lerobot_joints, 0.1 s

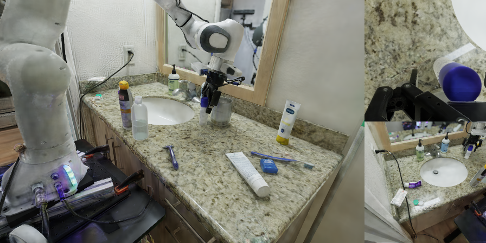R joints 6 24 -24 -109 16 117 10, 542 -137 70, -21 16 -97, 62 78 0, 88. Camera -99 -579 382, 67 60 -44, 67 -74 3
{"j1.pos": 6.1, "j2.pos": 24.2, "j3.pos": -24.4, "j4.pos": -109.2, "j5.pos": 16.5, "j6.pos": 116.8, "j7.pos": 10.3, "grip.pos": 99}

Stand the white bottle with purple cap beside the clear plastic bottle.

{"j1.pos": 6.2, "j2.pos": 23.7, "j3.pos": -24.5, "j4.pos": -109.5, "j5.pos": 16.4, "j6.pos": 116.8, "j7.pos": 10.4, "grip.pos": 100}
